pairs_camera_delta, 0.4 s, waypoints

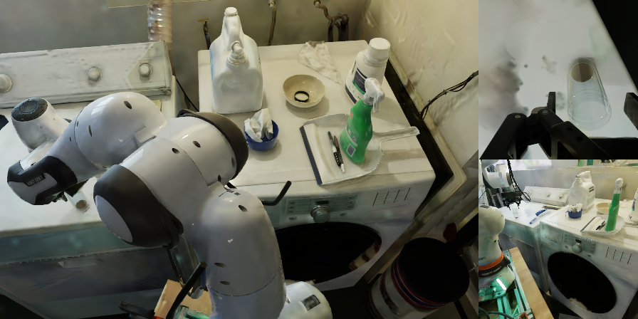R -464 82 991, -13 54 83, -47 71 -53, 72. Camera 979, -1 -61 -80

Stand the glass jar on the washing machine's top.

position x=-14 y=+10 z=+21 rotation rx=+0.2 ry=-0.4 rz=+0.9 grip=-1
